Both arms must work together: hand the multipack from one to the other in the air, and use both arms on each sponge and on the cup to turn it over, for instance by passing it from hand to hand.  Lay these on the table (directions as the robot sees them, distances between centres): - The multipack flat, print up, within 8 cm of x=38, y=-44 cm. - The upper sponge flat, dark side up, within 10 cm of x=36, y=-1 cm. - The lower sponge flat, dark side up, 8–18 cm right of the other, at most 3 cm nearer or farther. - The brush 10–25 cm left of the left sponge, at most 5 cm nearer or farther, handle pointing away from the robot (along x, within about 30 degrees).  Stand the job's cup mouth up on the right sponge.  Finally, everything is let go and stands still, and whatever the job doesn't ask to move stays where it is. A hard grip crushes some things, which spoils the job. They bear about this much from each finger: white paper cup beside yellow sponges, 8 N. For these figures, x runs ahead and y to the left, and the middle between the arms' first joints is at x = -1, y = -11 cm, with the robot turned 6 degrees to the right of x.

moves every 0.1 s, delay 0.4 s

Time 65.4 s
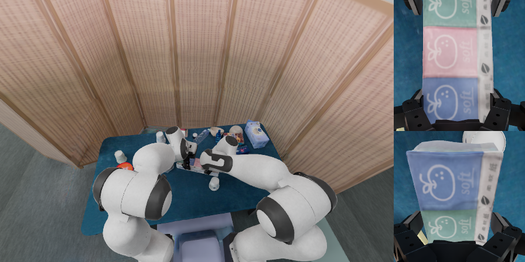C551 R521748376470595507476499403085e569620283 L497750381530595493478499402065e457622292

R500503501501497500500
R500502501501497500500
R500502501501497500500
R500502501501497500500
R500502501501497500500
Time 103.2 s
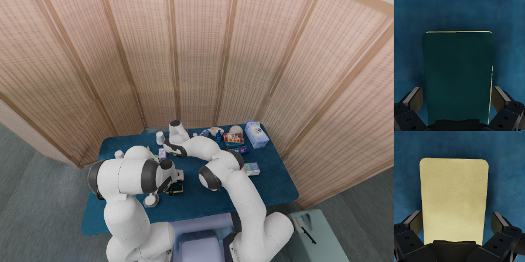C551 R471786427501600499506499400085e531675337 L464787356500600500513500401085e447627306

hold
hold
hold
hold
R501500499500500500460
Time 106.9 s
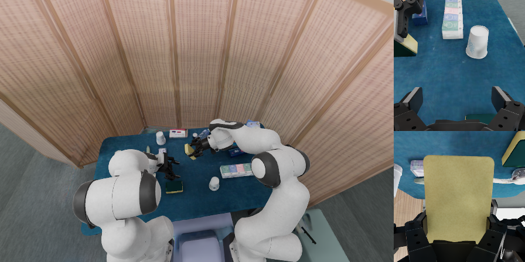C551 R491739400411544488511496401063e578635322 L480749371580559510512502401085e447621290

R496485485500501516490 L526491529501500469500
R493492492501501510490 L525501522500500479500
R493495497501500506490 L523507515499500488500
R497497500501501504490 L514511509498500495500
R499498502501501503490 L507511505497500498500
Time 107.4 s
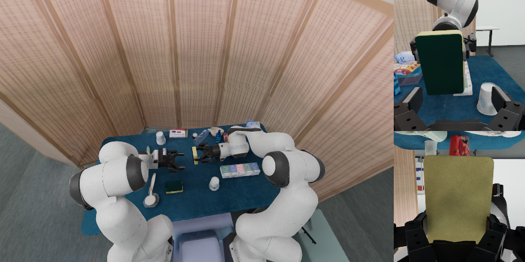C551 R499728388401508487513498401063e587634319 L487736380598518512512503401085e436627303

R500499502501501503490 L501511503497500500500
R500499502501501503490 L499512502497500500500
R501499502501501503490 L499512501497501500500
R501500502 L499513501496501500500
R501501502 L499512501497501500500
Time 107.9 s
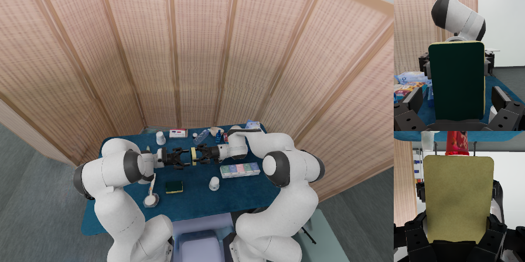C551 R497727385401502486514499401063e588635320 L495733385599499513513503401085e431633312

L499511501497501501500
L498508500
L498506500
L499503499
hold
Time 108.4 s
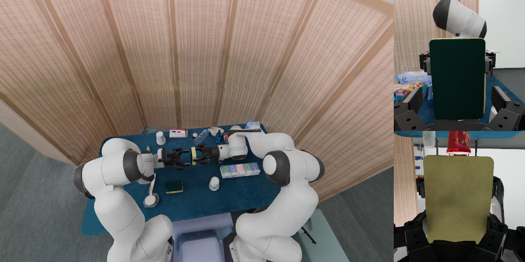C551 R497726385401500487513500401064e588636320 L495735385599498513513501401085e430634313

hold
hold
hold
hold
L499498499
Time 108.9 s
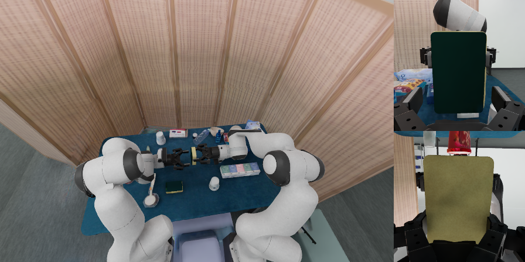C551 R498726386401499488512500401064e589636321 L495736385599499512512500401085e429635314

L503498499
L507499500
L511499500
L514499501
L514499502
L512498503
L511497504
L511497504500497499500
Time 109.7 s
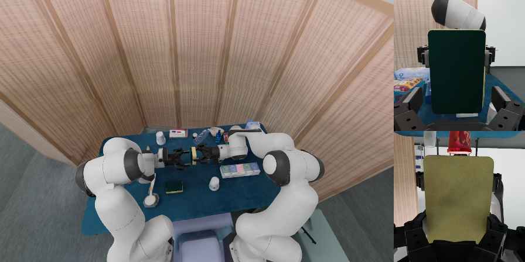C551 R498726386401499488512501401064e589636321 L496737385599501511511500401085e430635314

L512497505500497499500
L510498504
L507498503
L505498502
L503498502
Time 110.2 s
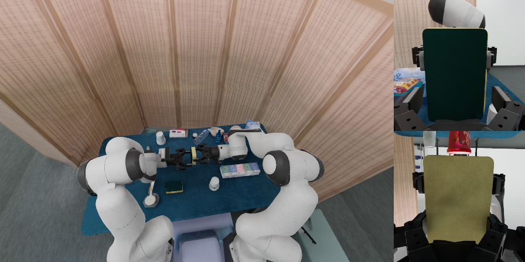C551 R497727386401499487513501401064e588636321 L500737385599501510510500401085e432635315

L503498503
L503498501
hold
hold
L498500499
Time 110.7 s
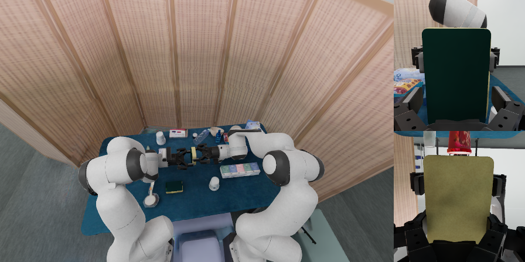C551 R497726386401499487513501401064e588636321 L501737386599501511511500401085e432635315

L497499499
L498499500
hold
hold
hold
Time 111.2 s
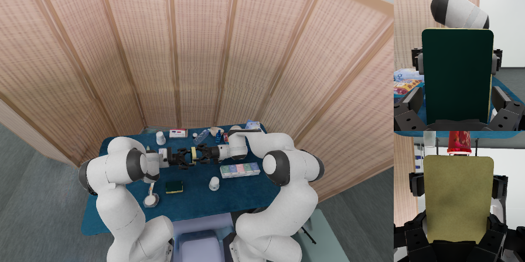C551 R497726386401499487513501401064e588636321 L502737386599500513513499401085e432635315

L500500499500500500460
L500500500500500500460
L500500500500500500460
L500500500500500500460
L500500500500500500460
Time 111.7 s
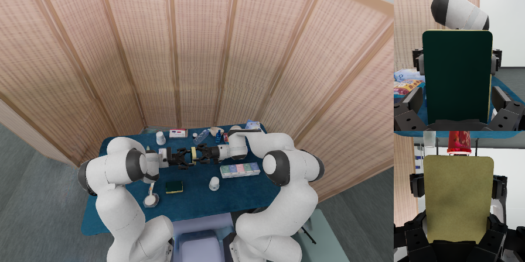C551 R497726386401499487513500401064e588636321 L502736386599500513513500401083e432634315

L500500500500500500460
L500500500500500500460
L500500500500500500460
hold
hold
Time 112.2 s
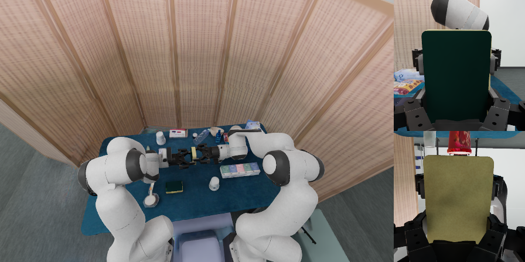C551 R498727386401499487513500401064e589636321 L502736386599500513513500401063e432634315

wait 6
R500500499500500500521
R500500499500500500521
R500500499500500500521
R501500499500500500516
R501500500500500500507
hold
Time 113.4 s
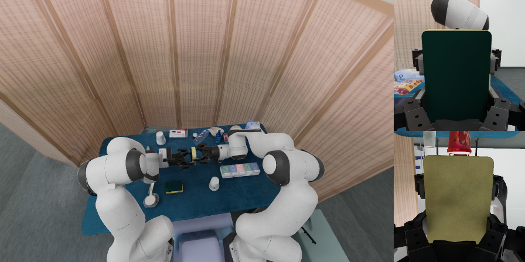C551 R497726386401499487513500401066e588636321 L502736386599500513513500401064e432634315

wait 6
R507500501 L494501499
R514500502 L488501498
R529501503500501498500 L484508493499500508490
R543501504500501496500 L482514487498501516490
R545508496502501484500 L486522480496502527490
R540514488504501474500 L491525475494502534490
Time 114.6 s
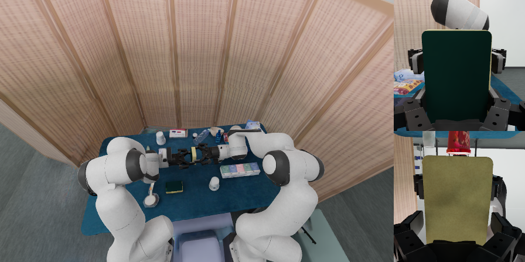C551 R498727386401500487513500401085e589636321 L502736386599500513513500401064e432634314

R531518479505500465500 L496526472493502538490
R524521473506500459500 L500526470493502540490
R523523470507501456500 L501526470493501541490
R523524469508501455500 L500527470493501541490
R524525469508501455500 L498527470493501541490
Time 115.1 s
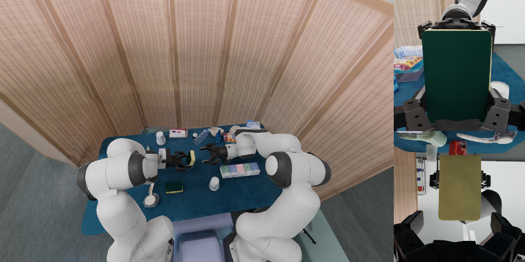C551 R510730386401509487513500401085e590634317 L497743384597520514514501401065e436630309

R526525469508502455500 L497528471493500541490
R527526470508502456500 L497528473493500540490
R528525471508502456500 L498529475494499540490
R529526472509501457500 L498530476494499539490
R530525473509501457500 L499531477495499538490
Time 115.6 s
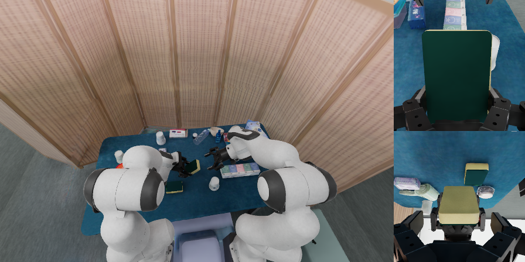C551 R520739377421560488514499401085e574622296 L497756373571569509512501401065e451622294

R529526474509501458500 L500536478495499537490
R529526475509501459500 L501542479495498536490
R524529481508501468500 L502548485496498528490e498517552
R520532486507501476500 L503555489497498521490e499523562
R515530494505502487500 L503554493498498514490e501524562
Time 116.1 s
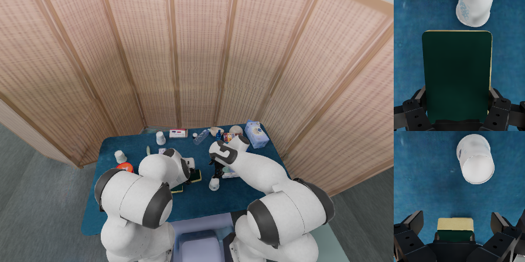C551 R529749367464593492514497401085e562620278 L495766364528596503511500401065e458622290

R510527499504502494500 L505551497499498508490e503525559
R504523502 L506544501498498503490
R500521503 L506534504
R497516503 L504522507
R495511502 L504514508
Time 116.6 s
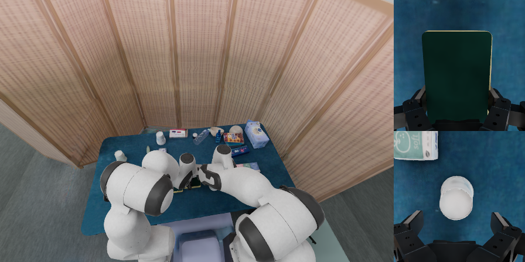C551 R536758360500600498513499401085e555621273 L494776359501600501511501401065e458624298

R495508502 L504509507
R495505502 L504507506
R495504502 L503507505
R495504502 L503507505
R497504501 L503507504
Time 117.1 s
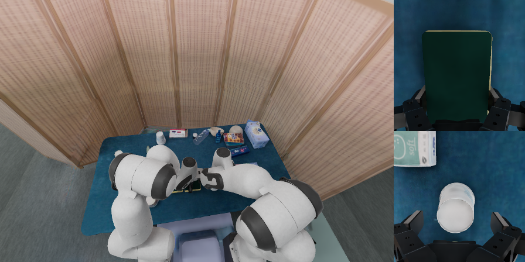C551 R538763360501600499512499401085e557621279 L494785358500600500512500401065e459629308

R498503500 L503506503
R500502500 L502504502
L501502501
hold
hold
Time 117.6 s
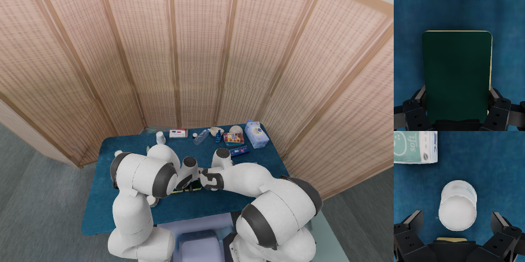C551 R536764361500600500512500401085e558621280 L495786359500600500512500401065e459629309

hold
hold
hold
hold
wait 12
R499506499 L499500499500500500520
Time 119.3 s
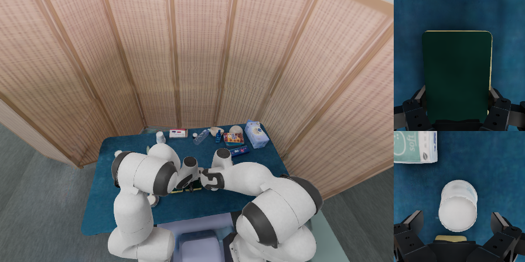C551 R536764361500600500512500401085e559621281 L495787360500600500512500401065e459630311

R499511499 L499500499500500500520
R499519500 L499500499500500500520
R498524500 L499499499500500500514
R495523501498501504500
R492521500497502506500
R490518501497502507500
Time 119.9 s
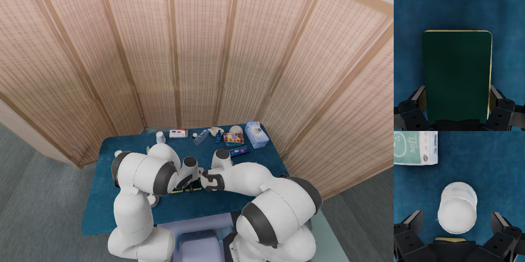C551 R537765361502600501513501401085e558621281 L495787360500600500512500401071e459630311

R491516502497502506500
R493513503497503505500
R492512503497502504500
R492512503498502504500
R492512504498502503500
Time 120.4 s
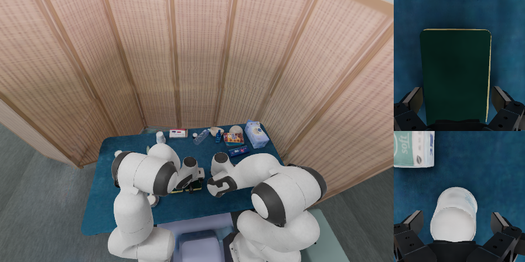C551 R538771360504600502515502401085e568621293 L495787359500600499512499401085e459630311

R493510504498502503500
R494507504498502503500
R495505504499502503500
R496503504
R496503504
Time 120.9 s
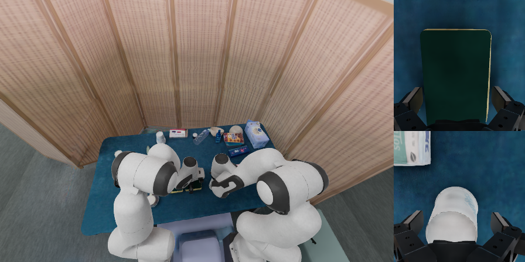C551 R538775360502600501514501401085e574623300 L495787359500600499512499401085e459630311

R497503504
R497502503
R497502503
R498501502
hold
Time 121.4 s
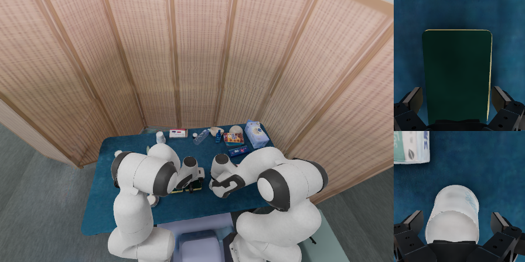C551 R537776360501600501513501401085e575624302 L495787360500600500512500401085e459630310

hold
hold
hold
hold
R501499500500500499472
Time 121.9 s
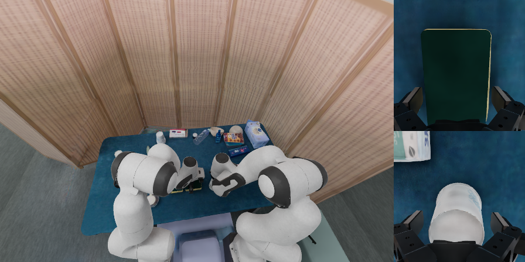C551 R536777361499600500512500401085e577625304 L495787359500600500512500401085e459630310

R501499500500500499472
R502499500500500499474
R502499500500500499484
R502499500500500499493
R502499499
R502500499
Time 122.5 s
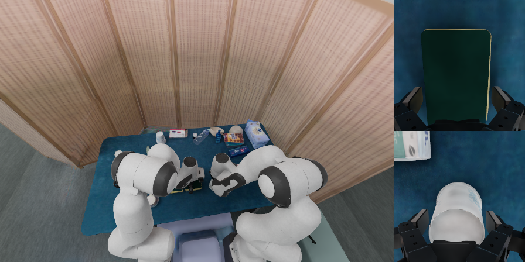C551 R536777361499600500512500401068e577625304 L495787359500600500512500401085e459630310

R502499499
R502500499
R502500499
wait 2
R500494499 L500494500
R500488499 L500489500
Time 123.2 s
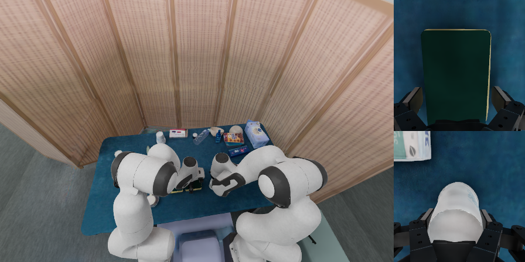C551 R536777361499600500512500401056e577625304 L495787359500600500512500401085e459630310

R500471500 L499473501501500499500
R503456500 L498460501501500498500
R502444504499498510500e432488405 L494452503502500489500
R499435507499497519500e442491405 L490449505503500479500
R491435511499496530500e464494426 L486451506504501471500e506480439
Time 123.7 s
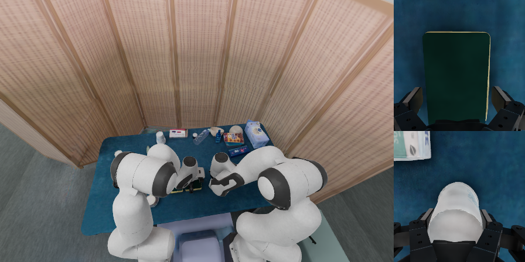C551 R535775361499600500511500401056e574624301 L496785360501600500513500401085e459629308

R479435517500496540500e487496449 L485452508506501464500e506484444
R471441521500496547500e506497478 L489450510507502456500e504487450
R471452523500497548500 L495444514509502450500e499489457
R476467522499498545500 L500438518512502444500e493492467
R478476520498498543500 L504433524514501441500e487494479
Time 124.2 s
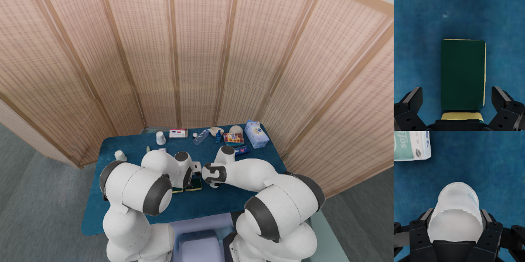C551 R535762361487599494508495401056e561620283 L495772362516599501515499401085e457623296

R478481521497499543500 L504429531516500440500e480497494
R478482523497499543500 L501430534516499444500
R479481526497500543500 L496439531513499451500
R481481528497501544500 L497450525509501457500
R481480529497502544500 L501458522507502458500
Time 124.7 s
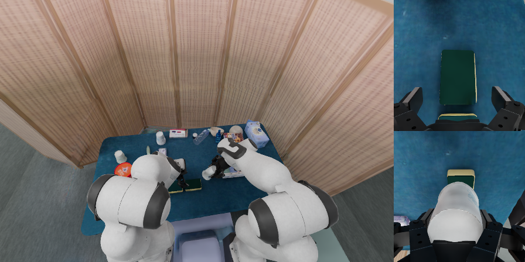C551 R525744366438578490512497401056e565620280 L491761362557582503513494401085e455621286

R481481530497503544500 L503462521505502459500
R481483529498503540500 L509469521504501462500
R482486528499504537500 L513474521503501466500
R484491524500504528500 L517484518502502476500
R486495521501504521500 L519492514500502485500
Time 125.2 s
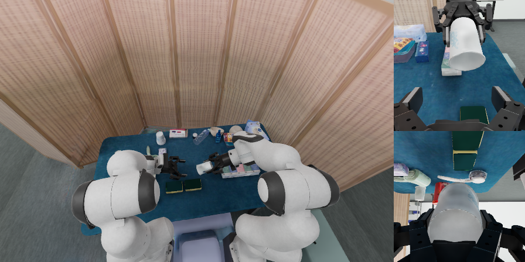C551 R517735369409539485515496401056e576623297 L490738369593534513513501401085e447621290

R492498517502504513500 L514497510499502492500
R495498515503505509500e508511515 L510498506499503495500
R498499513503505506500 L507498504499503496500e492506510
R500500512504505505500 L504499504499503497500
R501501511504504504500 L503500503499502497500
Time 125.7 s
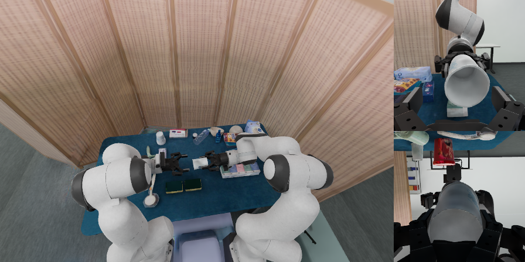C551 R510730374402506483516496401056e586630313 L494730374599504515515501401085e439626302

R502502511504504504500 L501501504499502497500
R502502509503504503500 L500502503498502498500
R501503507502502502500
R500502503
L500499498
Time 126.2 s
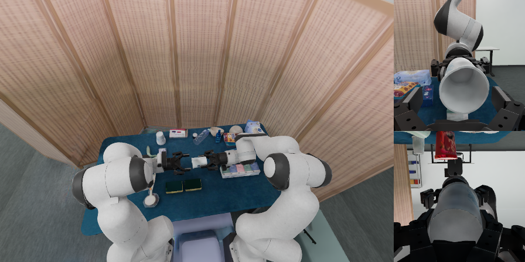C551 R509729375401502485515498401056e587632315 L496730375599502514514501401085e438627303

L500498498
L500498498
L500498498
L500499498
hold
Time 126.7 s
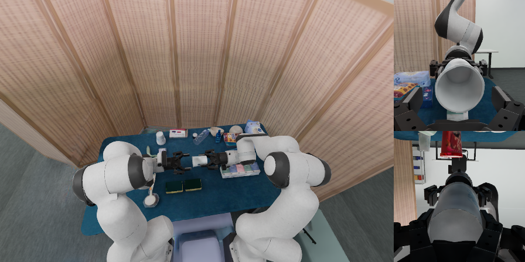C551 R510730377401500487513500401056e589633317 L497731376599500513513500401085e436628306

hold
hold
hold
hold
hold
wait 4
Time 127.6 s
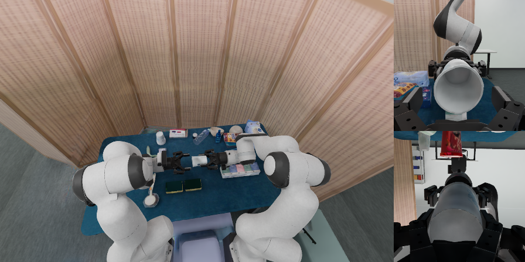C551 R509730377401499487513501401056e588633317 L496730376599500512512499401085e436628305

hold
hold
hold
L502502502
L505503502
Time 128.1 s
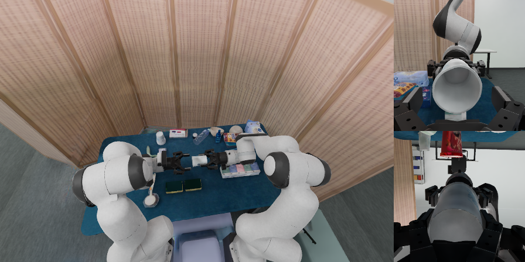C551 R509729377401500487513501401056e588633317 L497730375599500512512499401085e437628305

L511503503
L516503504
L514504505
L515505506
L514506507
L514506507
L512506507
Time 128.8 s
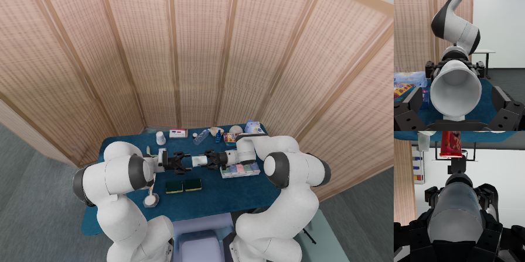C551 R509730377401500487513501401056e588633316 L498730375599500511511499401085e437628305

L512507507
L512507507
L513507507
L511507507
L509507506
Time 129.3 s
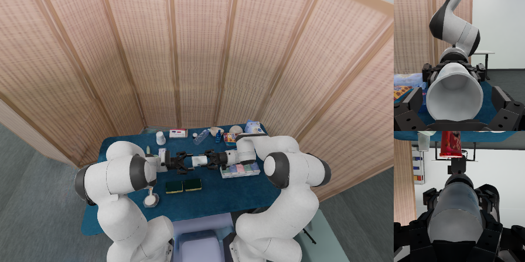C551 R509729377401500487513500401056e588633316 L502729375599499510510499401085e438628305

L506507506
L505507506
L504507506
L504507506
L504506505
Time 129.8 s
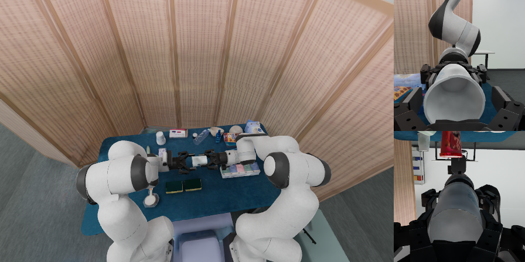C551 R509729377401500487513500401056e588633316 L504729375599499510510499401085e439628305

L503504503
L502503502
L500502502
L499501502
hold
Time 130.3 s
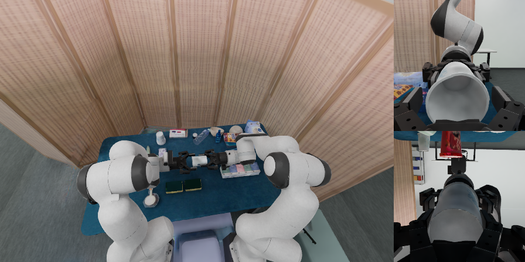C551 R509729377401500487513500401056e588633316 L505730376599500512512499401085e439628306

L499499502
L499499502
L499499502
L499499501501500499477
L499500501500500499477
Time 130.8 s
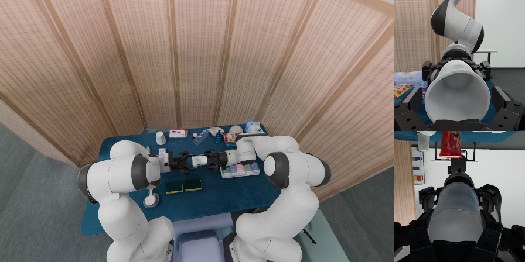C551 R509729377401500487513500401056e588633316 L506731376599500512512499401085e439628306

L499500500500500499480
L499500500500500500490
hold
hold
hold
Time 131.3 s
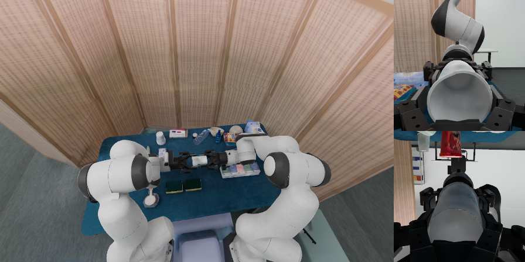C551 R509729377401500487513500401056e588633316 L506731377599500512512500401067e439628307

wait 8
L500498499
hold
L500498499
hold
hold
hold
hold
hold
hold
R500501501500501500529
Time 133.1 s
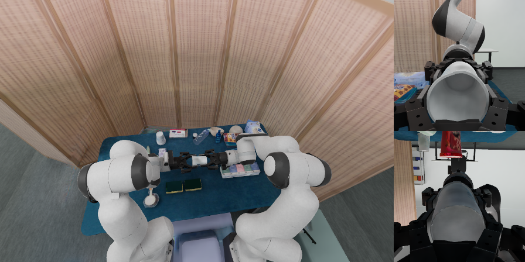C551 R510729377401500487513500401056e588633316 L506731377599500513513500401062e439628307

R500501501499501500529
R500501501500501500527
R501501502500501500518
R501500503500501500509
R501500503
R501500503
R501500503
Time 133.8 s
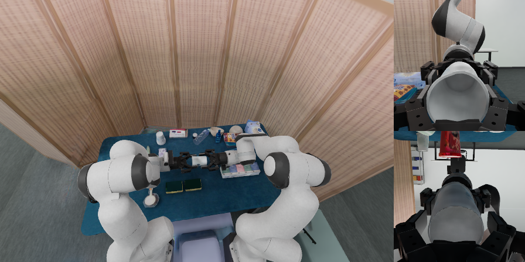C551 R509729376401500487513500401076e588633316 L506731377599500513513500401062e439628306

R501500503
R501500502
R501500502
R501499502
R503499502 L494500499
R504499502 L487500498
R509499502 L480503495499500505500
R514499502 L475506493499499511500
R521499503 L481511491497499522500
R526498502 L489516489496499532500
R532497501 L497519486495499540500
R536495500500497502500 L503519484495500544500
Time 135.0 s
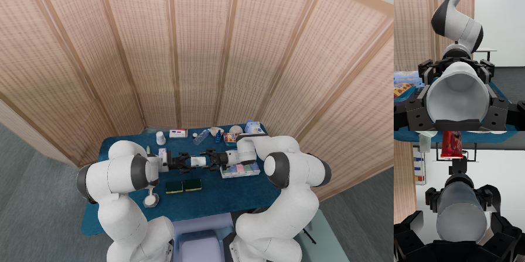C551 R510730377401500488512500401085e588633316 L504731376599501512512500401062e438628306

R541495501500497502500 L505518482496500545500
R545495501499497502500 L504518482496500545500
R547496502499496502500 L501519483497499545500
R549496502499496502500 L499520484497499545500
R547497502499496503500 L499520485497499544500
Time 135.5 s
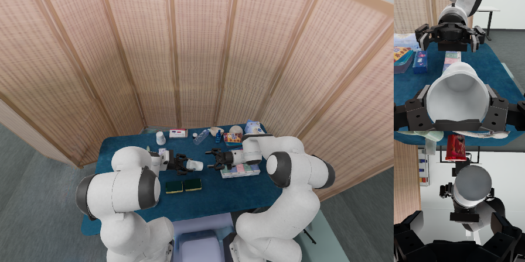C551 R520731380400502490510501400085e591633316 L499738372592539510512498401062e449622291

R546498502499496503500 L499520487497499543500
R541498502499496503500 L499521488498499543500
R537498501498496503500 L500522490498499542500
R530498500498496503500 L501526491498499539500
R525498499499496502500 L502529494499499536500
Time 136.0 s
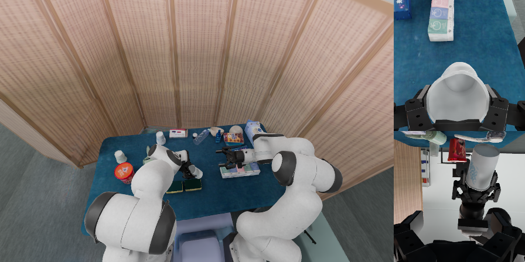C551 R535730381400502491509501400085e596634315 L501745366561579504511497401062e461619273

R518498498499496502500 L504531501500499523500
R513497497499495502500 L509532507501500510500e475500557
R508497495499495502500 L513528510
R506497495499495502500 L516524510500500494500
R505497494499496502500 L518521508500500491500
